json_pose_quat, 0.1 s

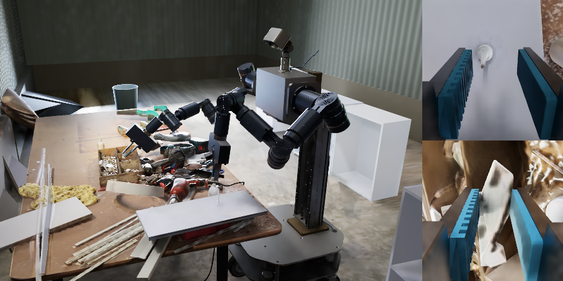R 758 -325 92, 71 -14 -69, -67 16 -73, 18. L 492 343 209, 12 -2 -99, -10 -99 0, 27. Camera 994 1677 881, -32 -88 -34, -94 34 0
{"right": {"position": [0.758, -0.325, 0.092], "rotation": [0.256, -0.574, 0.717, -0.301], "gripper": 0.018}, "left": {"position": [0.492, 0.343, 0.209], "rotation": [0.005, 0.997, -0.051, 0.059], "gripper": 0.027}}

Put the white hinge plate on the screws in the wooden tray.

{"right": {"position": [0.759, -0.324, 0.085], "rotation": [0.255, -0.575, 0.717, -0.301], "gripper": 0.013}, "left": {"gripper": 0.025}}
